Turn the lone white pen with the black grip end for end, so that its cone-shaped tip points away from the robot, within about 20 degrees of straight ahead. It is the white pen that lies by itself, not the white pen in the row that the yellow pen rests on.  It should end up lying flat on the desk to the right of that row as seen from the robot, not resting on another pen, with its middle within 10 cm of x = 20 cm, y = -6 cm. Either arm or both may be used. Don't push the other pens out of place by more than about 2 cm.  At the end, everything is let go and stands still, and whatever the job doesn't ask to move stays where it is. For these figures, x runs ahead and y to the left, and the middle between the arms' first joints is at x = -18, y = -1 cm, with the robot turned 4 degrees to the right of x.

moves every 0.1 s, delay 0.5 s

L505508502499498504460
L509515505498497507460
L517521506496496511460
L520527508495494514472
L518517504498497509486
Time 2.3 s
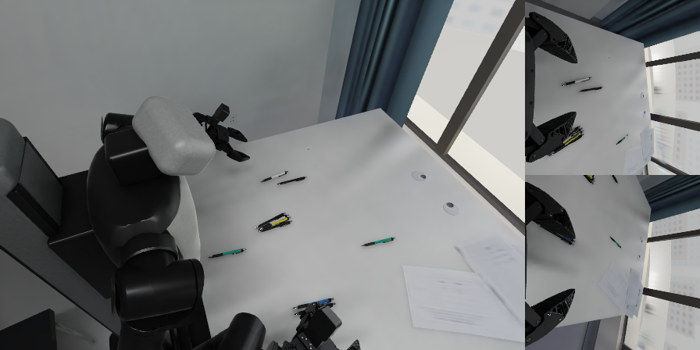C549 R551713311566558548561497421093e436705279 L486716472579560512515501401092e382705417

L520523498495497511493e559510493
L523530500494495514500e567506492
L521526500495496512500e554502496
L524528500495496513500e554498497
L522530504495495514500
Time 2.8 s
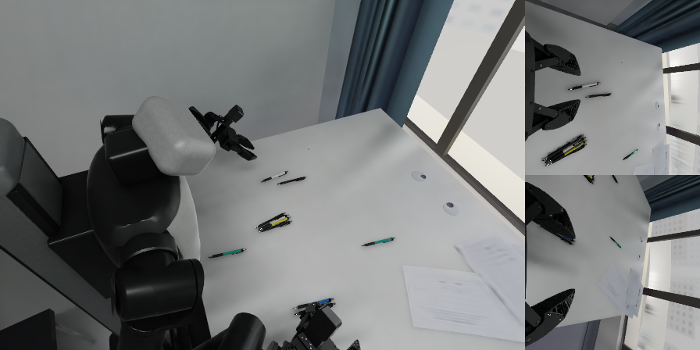C549 R551713311566558548561497421093e436705279 L490726477567573516524500403045e396706426

L516522503495496510500
L514520504496496509500e537493492
L513522505497495510500e541491488
L514522501495496509500
L509512501497498505500
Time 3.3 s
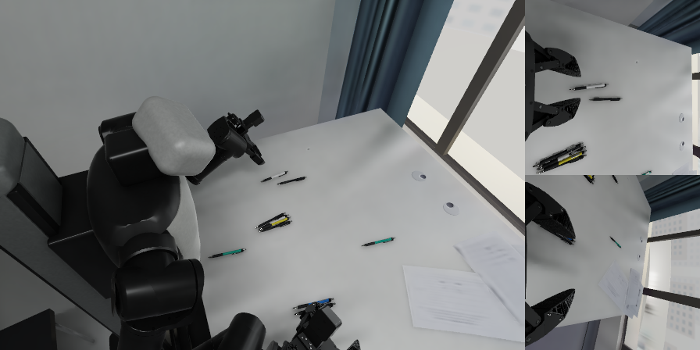C549 R551713311566558548561497421093e436705279 L498739479548586515532499405043e420707424

L506509503498498505500e520493493
L505511502498497505500e521492491
L506512499497497504500
L504509500498498504500
L504507500499499503500
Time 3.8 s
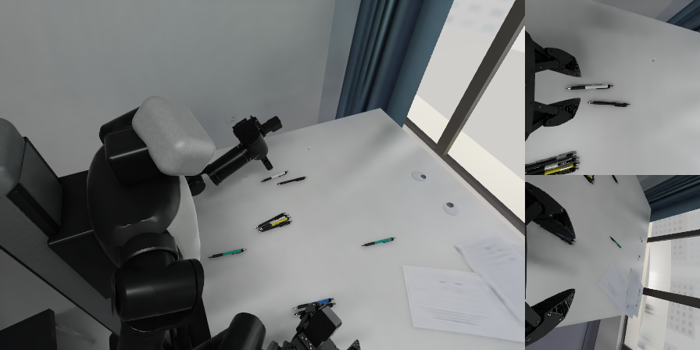C549 R551713311566558548561497421093e436705279 L504748481534593513538499408043e437703423

L504506501499499502500
L503505500499499502500
L503505500499499502500
L503505500499499502500
L503504499499499502500
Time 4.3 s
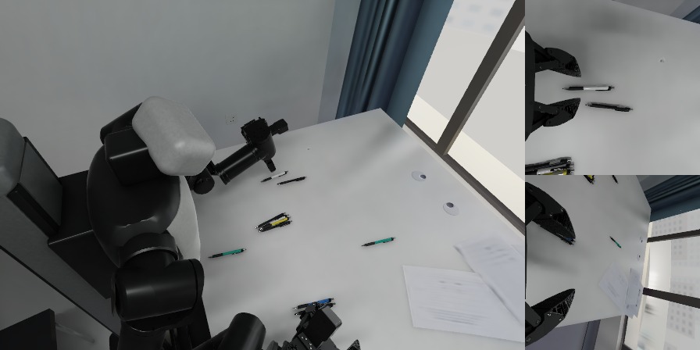C549 R551713311566558548561497421093e436705279 L505753482526596512542500409043e444700422

L502502499
L502501499
hold
hold
hold
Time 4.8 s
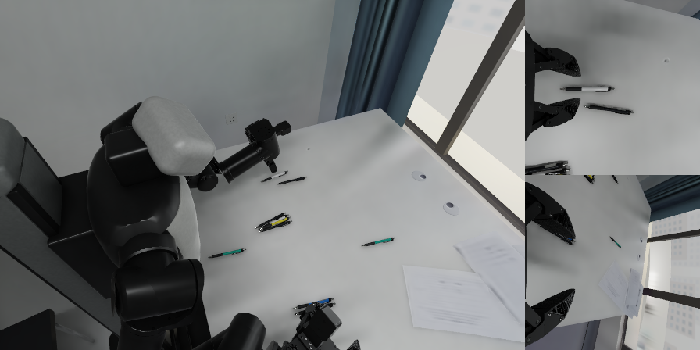C549 R551713311566558548561497421093e436705279 L506756483522597511544500410043e447698423

L503509499500500500490
L505519499500500500490
L505523499500501500492
L504523500
L502520501
L501516501
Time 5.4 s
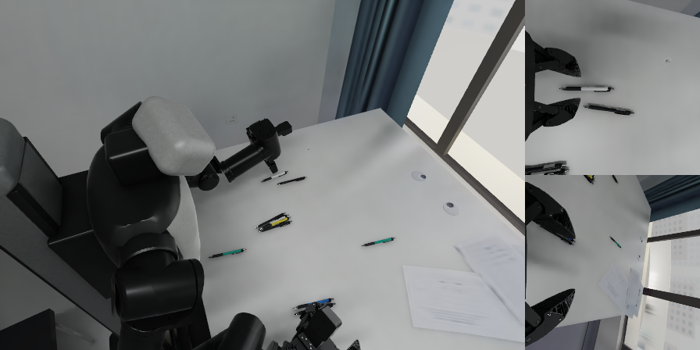C549 R551713311566558548561497421093e436705279 L507757483522597511544500410041e447698424

L501510501499500500492
L501506501499500500492
L501502501500500500469
L501500500500500500473
L500500500500500500482
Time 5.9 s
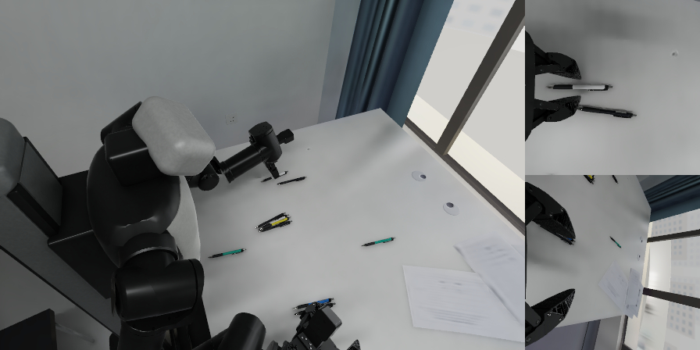C549 R551713311566558548561497421093e436705279 L509768483522597511543500410033e447698424

L500500500500500500493
L500500500500500500493
L500500499500500500493
L500494500
L500487500
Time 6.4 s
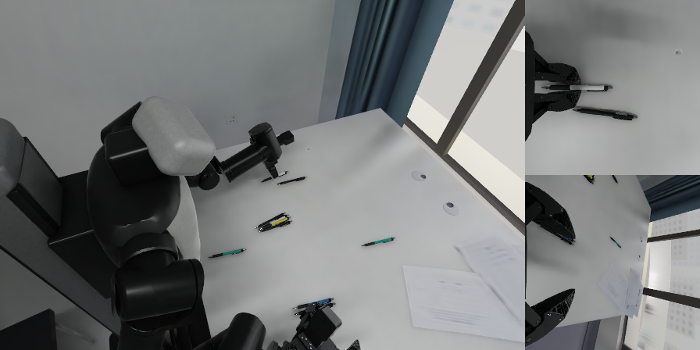C549 R551713311566558548561497421093e436705279 L510769483522597510543500410008e447697424

L499479501501505500493
L500475500501511500493
L499474496502515501493
L499474491503516501493
L499485494502510501493
L499496500502503501493
L499500502e501501497
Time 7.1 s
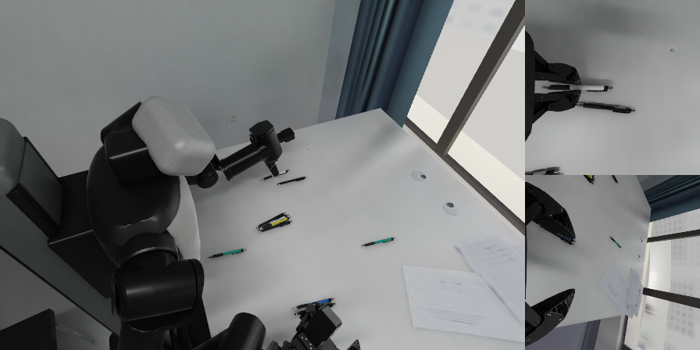C549 R551713311566558548561497421093e436705279 L510762481524597507537497407008e445698428

hold
hold
hold
hold
L499498496500506500493
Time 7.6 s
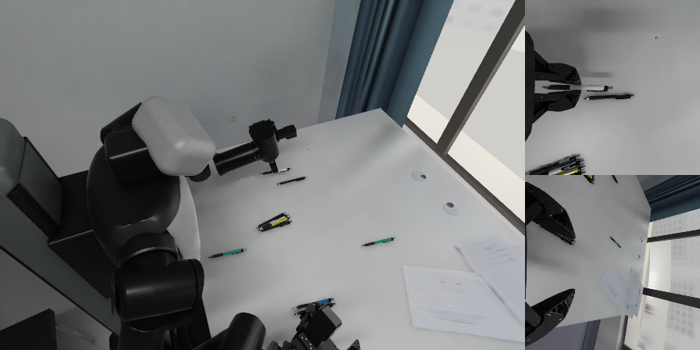C549 R551713311566558548561497421093e436705279 L510755479523597506524500403008e440698434

L500495492500511500493
L501493487501516500493
L502493483501519500493
L502494478500520500493
L502493476500519500493
L503494475501519500493
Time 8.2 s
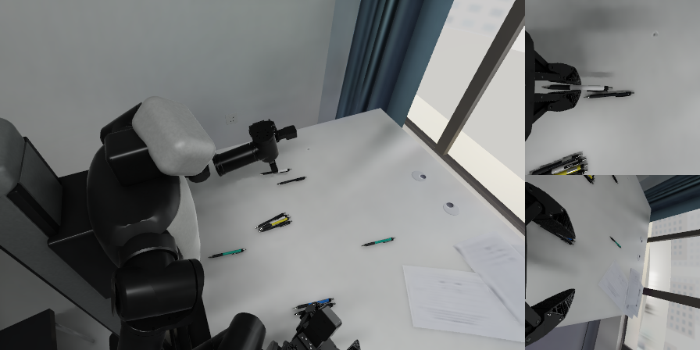C549 R551713311566558548561497421093e436705279 L510754477524597503516499401008e438699435

L503495475501520500493
L502495474500520500493
L502495475501520500493
L503496475501520500493
L503497473500520500493e493495514
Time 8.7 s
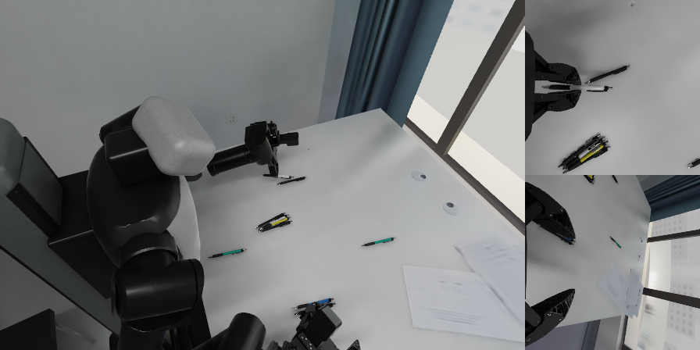C549 R551713311566558548561497421093e436705279 L512751466524597495483500402008e431700437

L503497474500520500493e494492518
L503495477502520500493
L504496476501520499493
L504496474501519499492
L503497475501519499492e502489517
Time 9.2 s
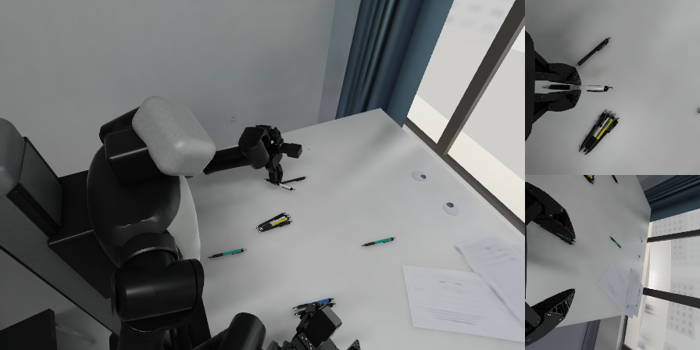C549 R551713311566558548561497421093e436705279 L513750452520597486449498414009e427700441

L503498473500520500493e504486520
L503496479502520500492
L505497475501520499492
L505498474500520499492
L504498474500519500493e512486512
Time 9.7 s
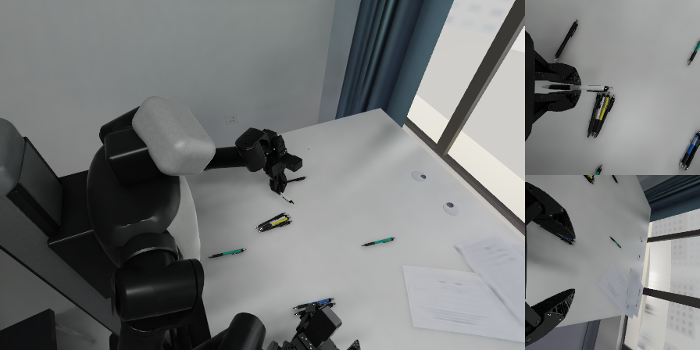C549 R551713311566558548561497421093e436705279 L515748438515597480423499436009e426697446

L504498474500519500492e514484514
L504498478502520499492
L505499476501520499492
L505499474500520500493
L505499473500519500492e519487504
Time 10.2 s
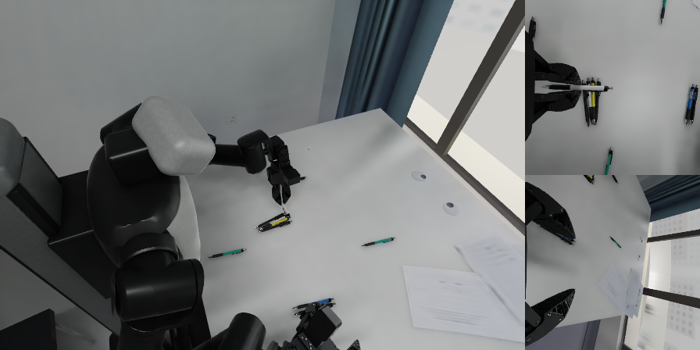C549 R551713311566558548561497421093e436705279 L516748425507597475406499467009e429693451

L505500474500519499493e520485505
L504501477502520499492
L504502476501520500493
L504501472500520500493
L505502474500519500492e523488494
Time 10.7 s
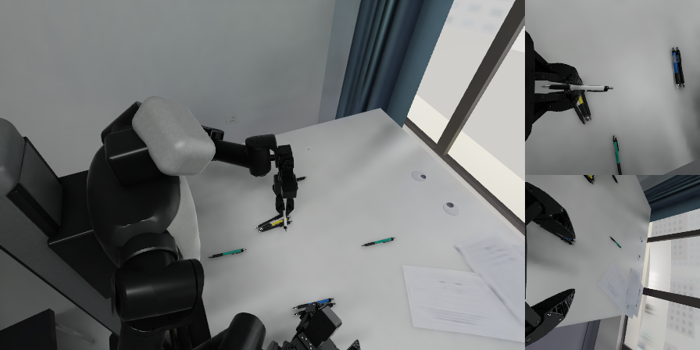C549 R551713311566558548561497421093e436705279 L517748413499597474400499501009e436689453

L504503474500519500493e525486494
L505504477501520499493
L505507475501520499492
L505508475500520500492
L504512477500520500493
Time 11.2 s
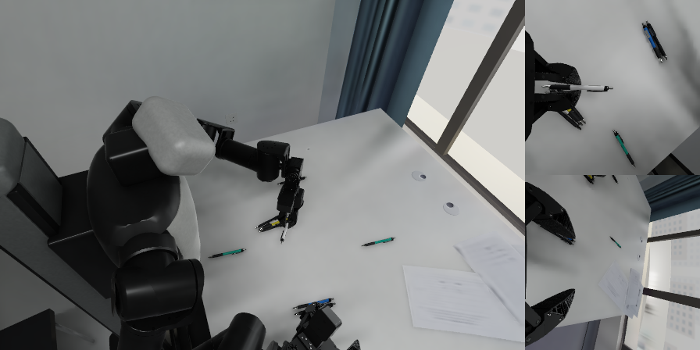C549 R551713311566558548561497421093e436705279 L518749401491597477405500533009e445684451

L504515480500519499492e524488482
L503519486501519500493e523486482
L503520493502520500493
L502519496501518500493
L502517498501514500493
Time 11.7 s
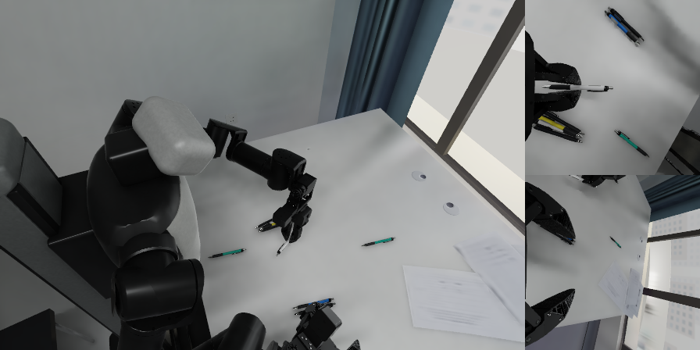C549 R551713311566558548561497421093e436705279 L520753388484597482425500566009e457680444

L502510500501508500492
L502508500500505499492
L502508500500504499492
L501508500501504500492
L501505499500503500492
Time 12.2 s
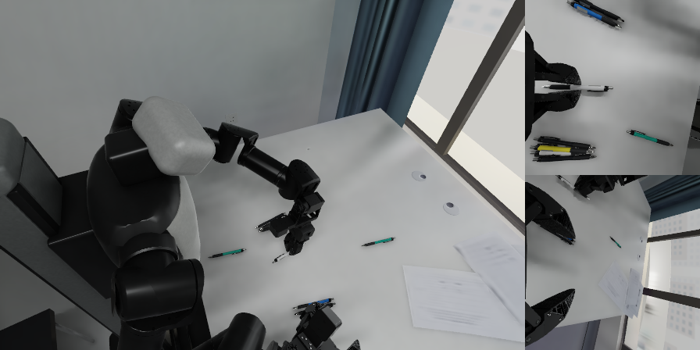C549 R551713311566558548561497421093e436705279 L520762384479597488450500586009e466676434

L501504499
L501505500
L501505499
L501506499
L500504499
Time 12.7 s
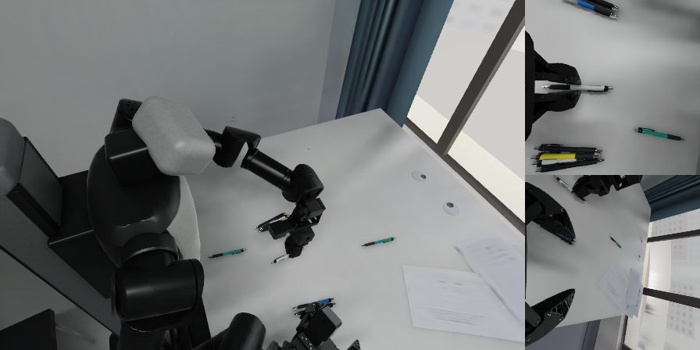C549 R551713311566558548561497421093e436705279 L521766383478597489456500590009e469675429

L500502498
hold
hold
hold
hold
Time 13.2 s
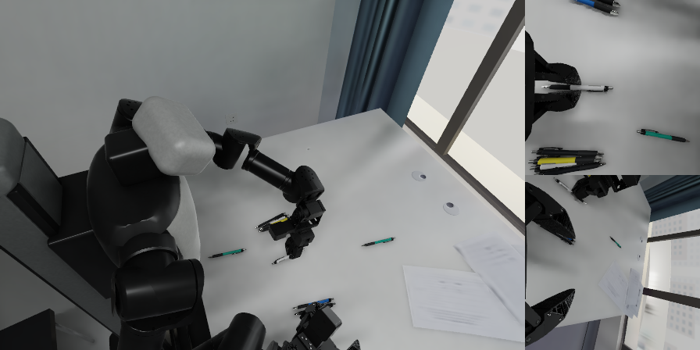C549 R551713311566558548561497421093e436705279 L521769384478597489456500590009e470675427

L500500499500500500523
L499500499500500500523
L500500500500500500519
L500500501501500500508
hold
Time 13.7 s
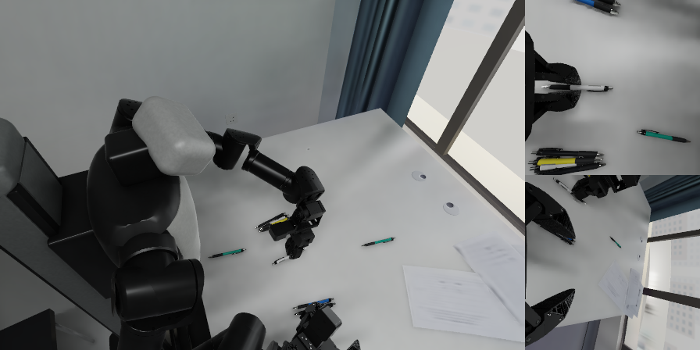C549 R551713311566558548561497421093e436705279 L521769384478597489456500590009e470675427

hold
hold
hold
L501490500500500500506
L500480500500500500506
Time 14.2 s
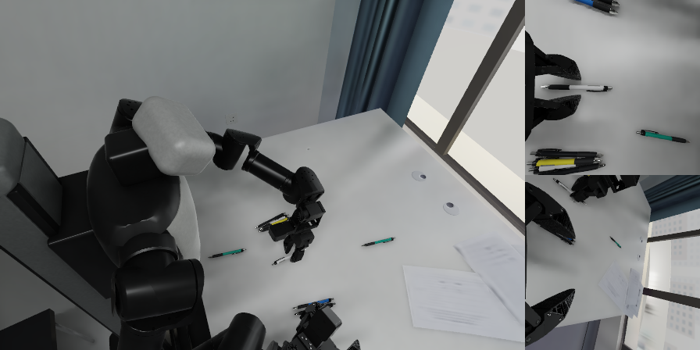C549 R551713311566558548561497421093e436705279 L521769384478597490456500590030e470675427

L499464500499500499534
L497454501499500499531
L492446502499500499540
L486444503499500499536
L491466501499501499526e495486523
L498488500499501499514e501490509
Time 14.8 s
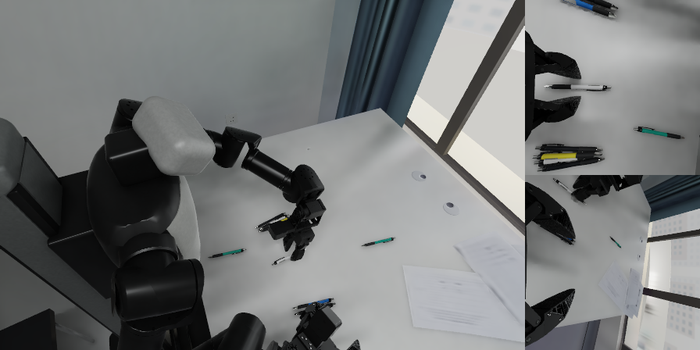C549 R551713311566558548561497421093e436705279 L520762384477597490456499590041e468674432

L500500502501500500505
hold
hold
hold
hold
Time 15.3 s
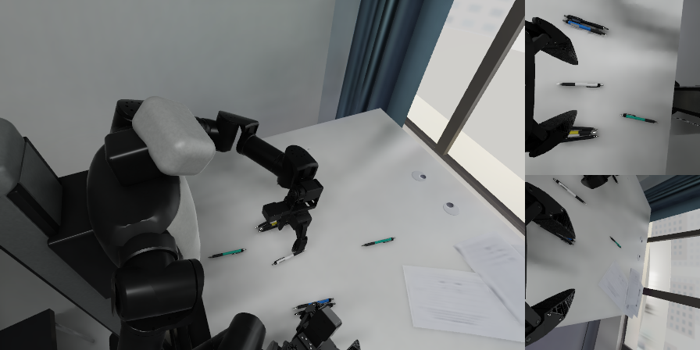C549 R551713311566558548561497421093e436705279 L516743384478597489457500590092e465670443

hold
hold
hold
hold
hold
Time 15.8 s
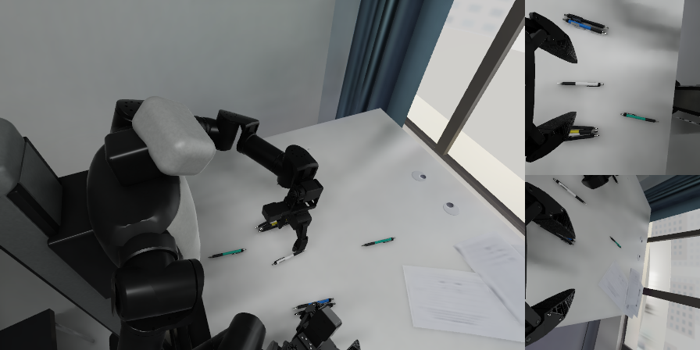C549 R551713311566558548561497421093e436705279 L516743385478597490456500590092e465669443

hold
hold
hold
hold
hold
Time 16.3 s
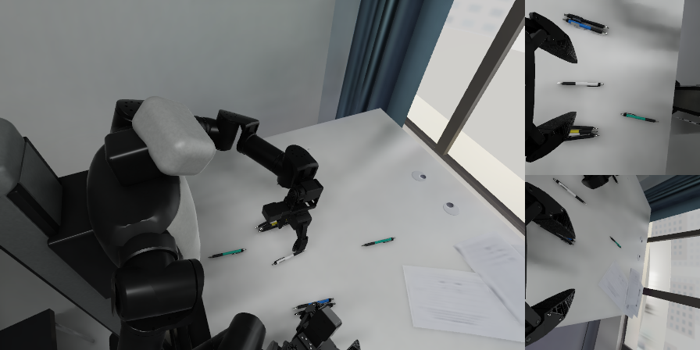C549 R551713311566558548561497421093e436705279 L516743385478597490456500590092e465669443

done
